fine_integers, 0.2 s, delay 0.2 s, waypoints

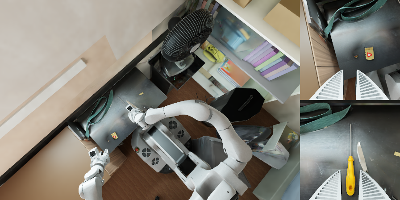R 643 14 55, 42 0 -91, 0 -100 0, 41. L 557 349 146, 30 -9 -95, -30 -95 -1, 27. Camera 415 35 1300, 15 -15 -98, -70 -71 0
64250,1446,5549,30677,-4,6732,4092,55749,34947,14580,30238,-4713,4847,2714

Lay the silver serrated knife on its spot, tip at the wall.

64398,1475,6400,30682,-80,6839,4182,55751,34945,14598,30243,-4718,4845,2912
